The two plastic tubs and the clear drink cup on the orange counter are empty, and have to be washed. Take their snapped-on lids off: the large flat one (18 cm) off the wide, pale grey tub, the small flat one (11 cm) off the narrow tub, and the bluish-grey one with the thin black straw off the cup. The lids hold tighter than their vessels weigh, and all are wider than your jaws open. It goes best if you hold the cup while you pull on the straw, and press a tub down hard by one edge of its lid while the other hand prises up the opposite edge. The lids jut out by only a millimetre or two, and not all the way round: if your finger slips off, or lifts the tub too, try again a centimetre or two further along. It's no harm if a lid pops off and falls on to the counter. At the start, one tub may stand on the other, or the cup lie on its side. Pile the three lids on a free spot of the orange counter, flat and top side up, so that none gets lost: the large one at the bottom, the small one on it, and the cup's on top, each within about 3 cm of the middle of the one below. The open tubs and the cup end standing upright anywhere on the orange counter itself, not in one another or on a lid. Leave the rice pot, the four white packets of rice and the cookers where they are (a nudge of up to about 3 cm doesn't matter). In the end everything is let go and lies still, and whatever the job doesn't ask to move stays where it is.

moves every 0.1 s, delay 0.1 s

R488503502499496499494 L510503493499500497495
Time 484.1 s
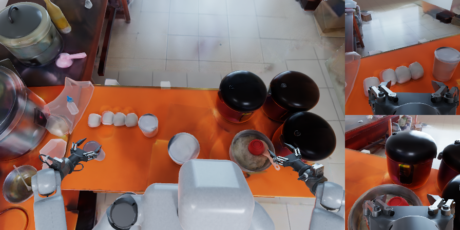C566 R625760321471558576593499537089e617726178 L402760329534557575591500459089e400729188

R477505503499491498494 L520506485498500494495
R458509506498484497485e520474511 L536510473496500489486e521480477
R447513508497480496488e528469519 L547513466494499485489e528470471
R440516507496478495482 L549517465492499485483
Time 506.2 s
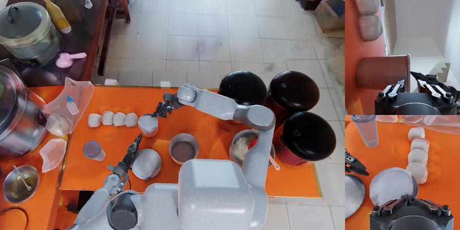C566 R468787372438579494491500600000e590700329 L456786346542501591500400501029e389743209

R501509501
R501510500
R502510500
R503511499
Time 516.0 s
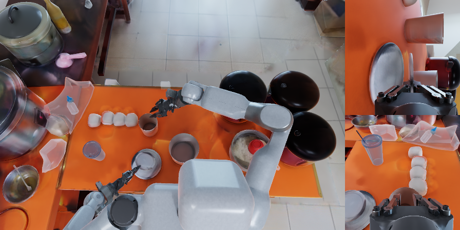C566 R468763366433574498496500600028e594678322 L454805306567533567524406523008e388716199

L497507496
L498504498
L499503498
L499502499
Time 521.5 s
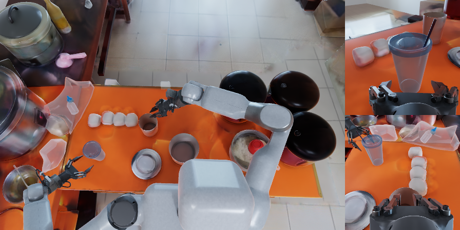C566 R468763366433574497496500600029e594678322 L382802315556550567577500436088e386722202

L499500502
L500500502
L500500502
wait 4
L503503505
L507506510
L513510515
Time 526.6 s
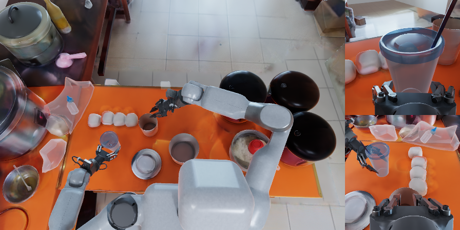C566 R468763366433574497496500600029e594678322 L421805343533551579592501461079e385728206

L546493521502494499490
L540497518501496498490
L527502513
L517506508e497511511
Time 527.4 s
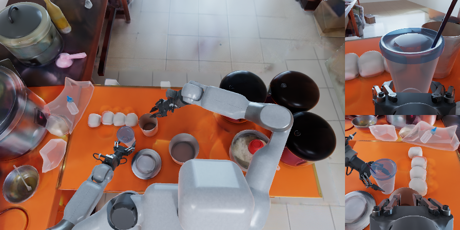C566 R468763366433574498496500600029e594678322 L436809348530551581594499466079e383735213

L500495504
L500495504
L501494504
L501495503
L501496503
L500497502
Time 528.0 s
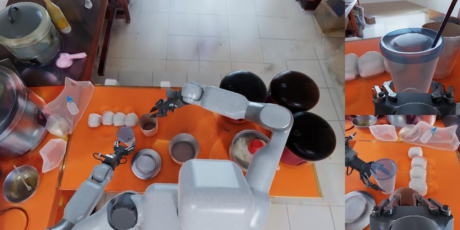C566 R468763366433574498496500600029e594678322 L436809349530550581594499466079e383735213

L500498501
hold
hold
hold
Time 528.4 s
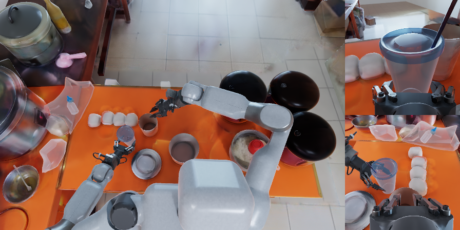C566 R468763366433574498496500600029e595679322 L436808350530550582594500466079e383735214

R494502491502499503500 L501502499501500501490
R488505483504498505500 L501504499502500501490
R482510467505496509500 L501507498503499501490
R477512459507495513500 L499508499503499502490
R477515451506494513500 L499508498
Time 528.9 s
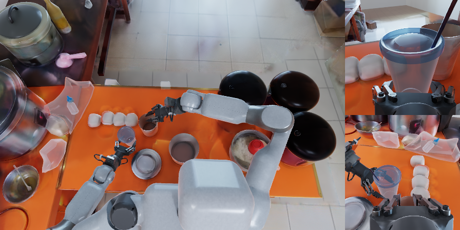C566 R459765356424565502492488599029e597683323 L437810349529547584594503466079e383736213

R476515451506494513500 L498506500
R475515453507494513500 L498504500
R476517453506494512500 L499503500
R477517464503496508500 L498503500
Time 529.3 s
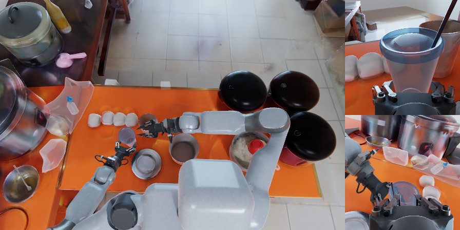C566 R448770339413549502488474596029e597693325 L437811349529546584594503466079e383736214

R478516476501498504500e485526510 L498503499
R482511489e487520507 L498503499
R486508496 L498503499
R493504501 L498503499
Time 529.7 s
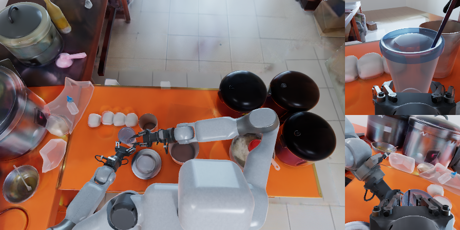C566 R441775333411545501487472595029e593700328 L437811349529546584594503466079e383736214

R497502501 L499503499
R500501501 L499503499
L499503499
L499502499
L499502498
L499502498
L499502499
L499502499
R500502502501499495500 L499502499
R499505504502498489500 L499502499
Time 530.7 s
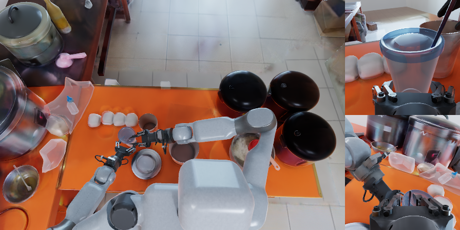C566 R441777333413549501486473595029e589699329 L436811349529546584594503466079e383736214

R496504506505497482500 L499502499
R495506506506496477500 L499502499
R493500503505496484488e471482502 L499502499
R493498502503498492488e485498502 L499502499
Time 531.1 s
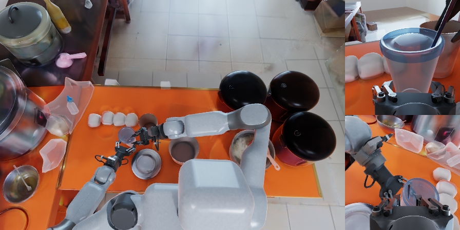C566 R441780336429571501475473593025e581690330 L436811349529546584594503466079e383736214

R496501499500500498482 L499502499
R497500498500500500488 L499502499
R498501498500499500486 L499502499
R499500498500499500492 L499502499
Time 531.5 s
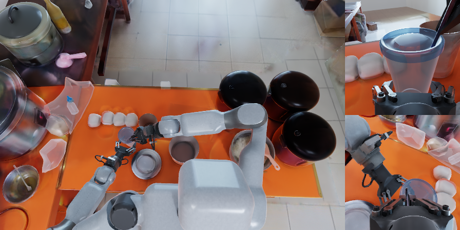C566 R440780336431572501474473593004e578690330 L436811349529546584594503466079e383736214

Re501506501 L499502499
Re502507501 L499502499
L500502499
L500502499
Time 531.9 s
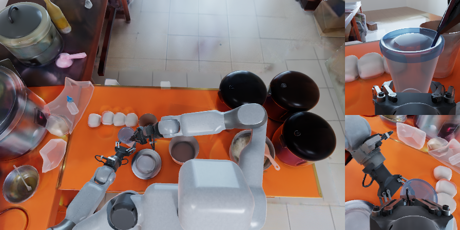C566 R440780336431572501474473593004e578691331 L436811349529546584594503466079e383736214

R499498499 L500502499
R499497499 L500502499
R499495499 L500502499
R499493499 L500502499
R499490499 L500502499
R499488499 L499502499
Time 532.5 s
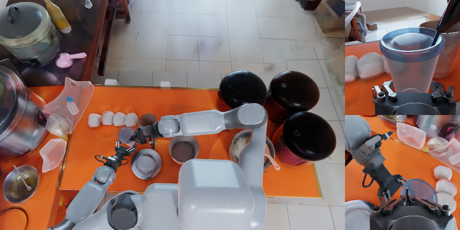C566 R440779336431573501474474593004e579690330 L437811349529546584594503466079e383736214

R498485499 L498502499
R498483499 L497503499
R498485500 L498502500
R501490502 L498502500
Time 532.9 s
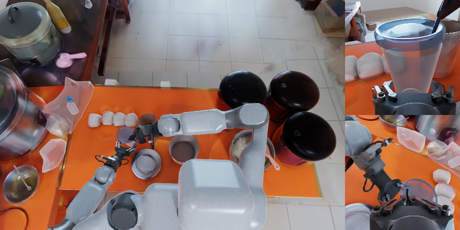C566 R439774335430572500473474593004e579688330 L437811349529546584594503466079e383736214

R501492502 L498502499
R501494503 L498502499
R502498502 L498502500
R502499502 L499502500
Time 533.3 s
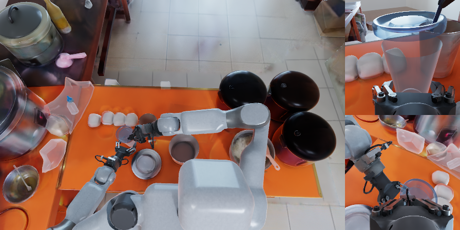C566 R439772335430572500473474593004e579687329 L437811349529546584594503466079e383736214

R502500502 L499502499
R501500502 L499502499
R501500502 L499502499
L499502499
L499502499
L499502499
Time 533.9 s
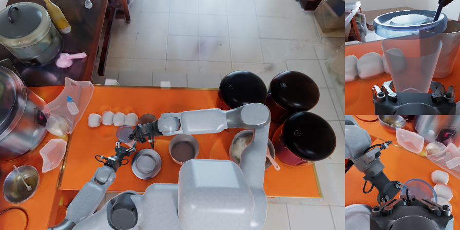C566 R439772336431572501474473593004e580687329 L437811349529546584594503466079e384736214

L499502499
L499502499
L499502499500500500514
L499502499500500500508
L500500500500500500505
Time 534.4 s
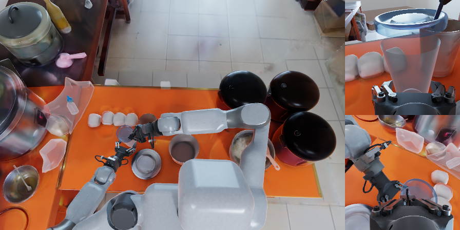C566 R439772336431572501474473593004e580687329 L436813348528547584594503466086e384736214

L502496502
L502496503
L501496502
L501497501
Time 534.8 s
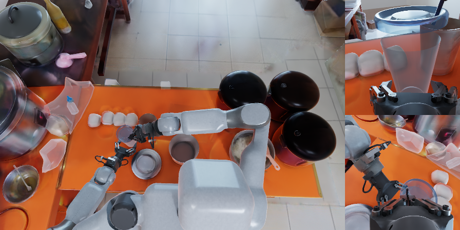C566 R439772336431572501474473593004e580687329 L436812349528547584594503466086e384736213

hold
R507494492500498500496 L499498497
R514487484500496500496 L498497494
R524479474501494500496 L495491483
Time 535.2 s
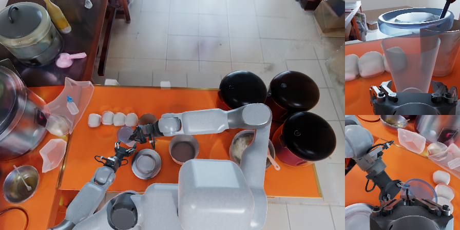C566 R442770332431572499471474592004e583686328 L436811348528546584594504466086e385734210

R531476467502492500496 L493485473
R531490467502492500496 L490483469
R528505471501493500496 L488482469
R526529473500494500496 L478479468
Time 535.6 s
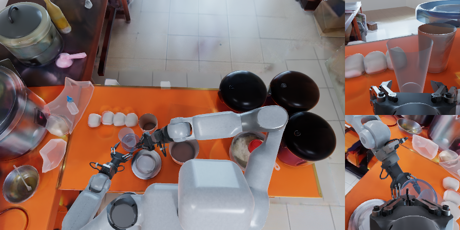C566 R453766318431572492461472588004e592683325 L431805336529546584594503466086e390726199

R522544476500495500496e509515502 L470476468
R522554475499495499496e505522505 L466478472
R522555475499495499496 L468480475
R520553477498496499496 L474485481
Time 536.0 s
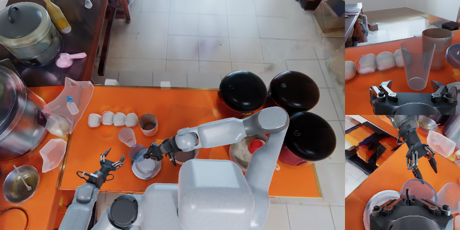C566 R461785310432572489454470584004e596689325 L420795325530546584594503465086e398716187

R518552479499496499496 L480490486
R511542487 L490495493
R506533491 L495499498
R501522497
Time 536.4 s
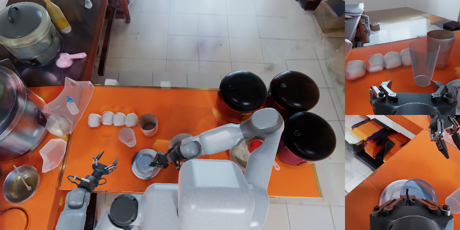C566 R466803304433572486451470582004e595699327 L415792322529546584594504466086e402712183

R500516498e498516502
R499508498e500511501
R499503499
hold
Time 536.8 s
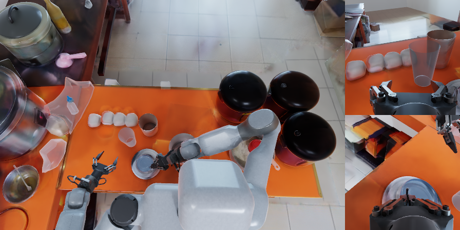C566 R466806303433572485451471582004e595702328 L415792322529546584594504466086e402712183

hold
hold
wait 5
R507500503
R513500506
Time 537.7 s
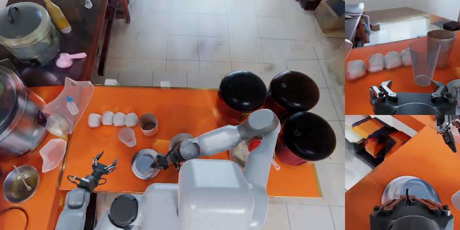C566 R466806304433572485451471582004e596702327 L415792322529546584594504466086e402712183

R521501511
R526501513
R518506510
R508510505
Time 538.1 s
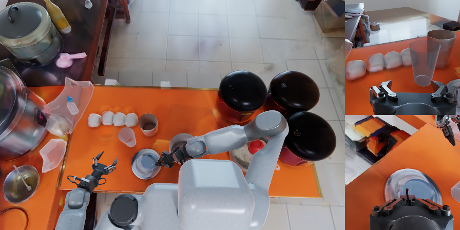C566 R474808308433573486451471582004e602701325 L415792322529546584594504466086e402712183

R502510501499500500514
R501508500499500500506
R500504500500500500520
R500501498500499500515
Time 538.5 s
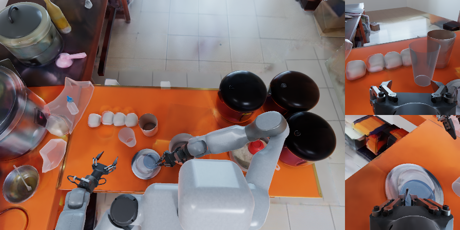C566 R475810308433573485451471582015e602702325 L415792322529546584594504466086e402712183

R500500499500499500511
hold
hold
hold
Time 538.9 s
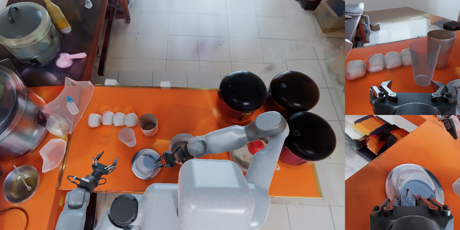C566 R475810308433573485451471582026e603701324 L415792322529546584594504466086e402712183

hold
R507492501
R514484503
R515472505
R513465506e526482483
R509461506e524483483
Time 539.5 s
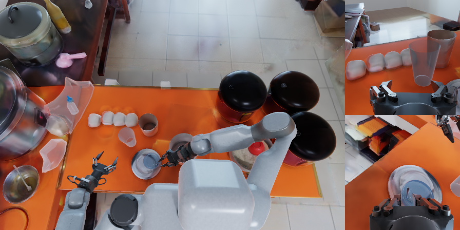C566 R481799308433573484449472582026e609695320 L415792322529546584594504466086e402712183

R506462505
R504471504
R503479503
R502489502
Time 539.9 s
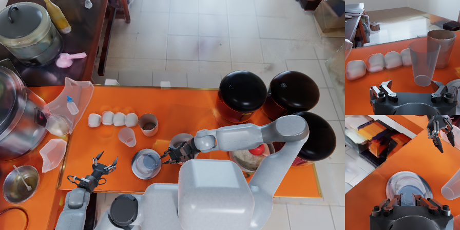C566 R482789309433573484450471582026e614690316 L415792322529546584594504466086e402712183

R501495501
hold
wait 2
R499508498500503498500
R498517498500505496500
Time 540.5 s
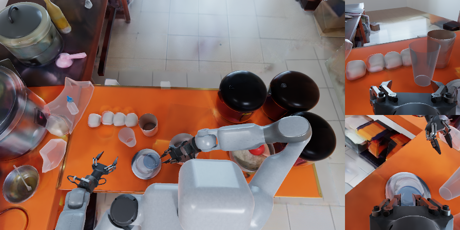C566 R482789311433573487452471583026e613690316 L415792322529546584594504466086e402712183

R495529492498505493500
R494538491498507491500
R490534490499504494500
R488526489499501497500
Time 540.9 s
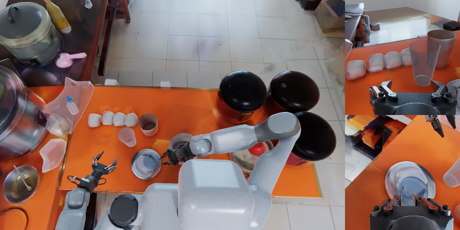C566 R480801309440579492457476587026e606694321 L415792322529546584594504466086e402712183

R488522494
R487519495
R490515496499500500492
R493511497500500500492
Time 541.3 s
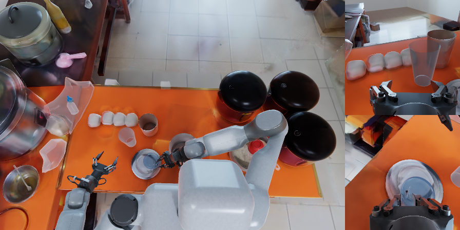C566 R475808308440580492458478588024e600699326 L415792322529546584594504466086e402712183

R496506498500499500483
R499503498500499499487
R499502500500500500485
R499501500500500500492
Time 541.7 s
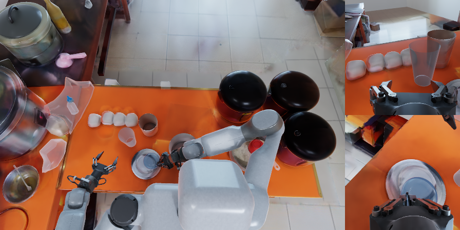C566 R475810307441580492457478588004e598701327 L415792322529546584594504466086e402712183

Re496496501
hold
hold
R500500500
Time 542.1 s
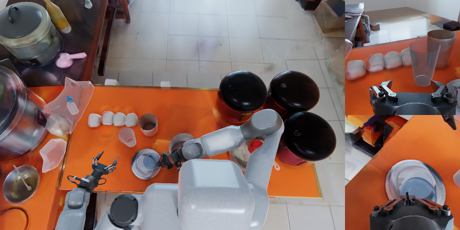C566 R474810307441580492457477587004e597700327 L415792322529546584594504466086e402712183

R500498500
R500497500
R500494500
R500491499
